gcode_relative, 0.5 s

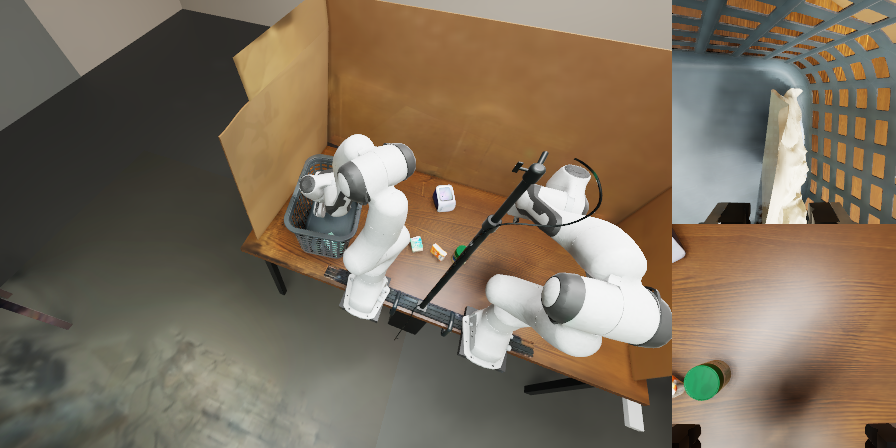R 331 -249 343, 0 -3 -100, 2 -100 3, 78. L 276 556 185, 51 -5 -86, 86 13 50, 27. Camera -515 193 1300, 50 20 -84, 37 -93 0

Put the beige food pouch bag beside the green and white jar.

T2 G91 G1 X0.4 Y0.4 Z0.3 A0.0 B0.0 C0.0 S3.9
